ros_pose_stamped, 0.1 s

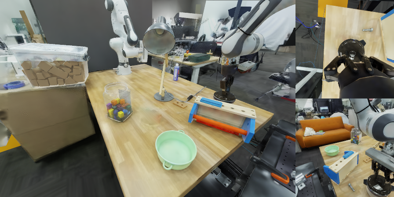R 454 -211 96, -17 0 -98, 0 100 0, 47. Camera 226 590 437, 69 -53 -49, -61 -79 -2
pose: {position: {x: 0.4542, y: -0.2106, z: 0.0955}, orientation: {x: -0.003, y: -0.996, z: 0.000, w: 0.087}}
gripper: {position: 0.0471}

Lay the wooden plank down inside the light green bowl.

pose: {position: {x: 0.4537, y: -0.2115, z: 0.0965}, orientation: {x: -0.002, y: -0.996, z: -0.002, w: 0.090}}
gripper: {position: 0.0543}
